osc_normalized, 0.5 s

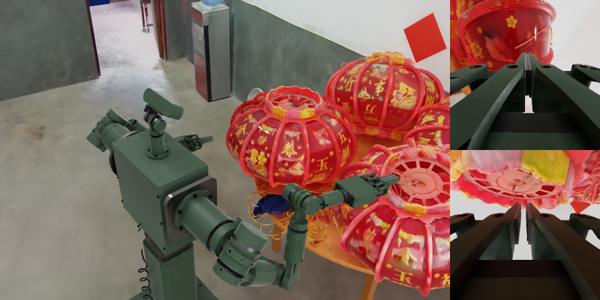R 647 -479 442, 98 -17 -9, 17 99 0, 7. L 571 435 169, 61 -70 37, -32 21 92, 0. Base. Head 0 34. Camera -458 -982 1298, 51 65 -56, 78 -62 0

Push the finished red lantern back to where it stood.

[0.027, -0.007, -0.011, 0.000, 0.000, 0.000, 0.86, 0.000, 0.000, 0.000, 0.000, 0.000, 0.000, 1.00, 0.000, 0.000, 0.000, 0.000, 0.000]
